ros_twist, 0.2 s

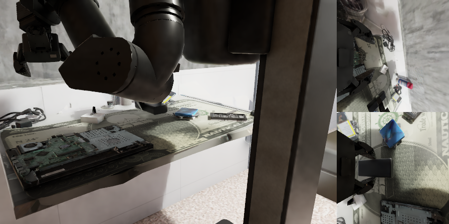R 382 -24 55, 17 1 -99, -1 100 1, 66. L 374 335 212, 77 -22 -60, -27 -96 1, 92. Camera -418 504 306, 76 -59 -27, -61 -79 0

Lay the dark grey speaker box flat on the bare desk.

right_twist: {linear: {x: 0.006, y: 0.016, z: -0.084}, angular: {x: -0.02, y: -0.03, z: -0.06}}
right_gripper: {position: 0.026}
left_twist: {linear: {x: 0.000, y: 0.000, z: 0.000}, angular: {x: 0.00, y: 0.00, z: 0.00}}
left_gripper: {position: 0.092}
